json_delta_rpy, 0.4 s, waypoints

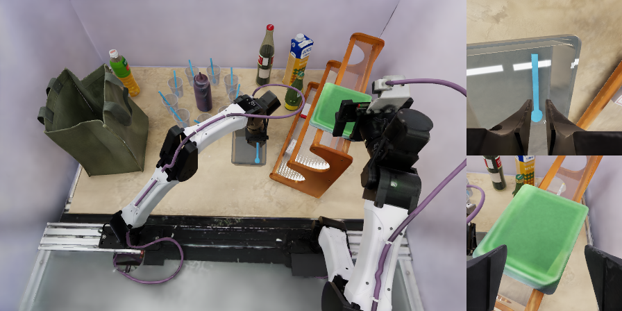R 254 -335 369, 97 -3 -24, 0 -100 9, 90. L 352 -116 45, 27 -17 -95, -2 -99 17, 15. Camera -144 -34 890, 46 1 -89, 2 -100 0

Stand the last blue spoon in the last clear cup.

{"right": {"position": {"x": 0.0, "y": -0.1, "z": 0.4}, "rotation": {"roll": 0.0, "pitch": -0.1, "yaw": 0.0}}, "left": {"position": {"x": 0.2, "y": 1.8, "z": -24.1}, "rotation": {"roll": 1.6, "pitch": 1.1, "yaw": 0.0}, "grip": 0.16}}
